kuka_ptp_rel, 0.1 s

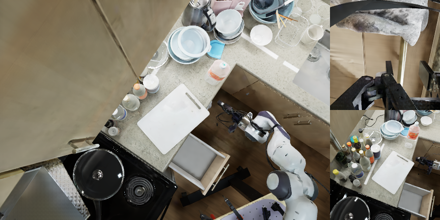R joints -43 82 17 -77 108 126 -77, 702 -205 -78, 90 37 -24, 20 13 97, 40. Camera 702 173 1436, 7 -3 -100, -44 -90 0

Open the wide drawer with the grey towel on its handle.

PTP_REL {A1 0.91, A2 0.99, A3 0.12, A4 1.97, A5 -0.01, A6 0.53, A7 0.85}
GRIP(40.0)
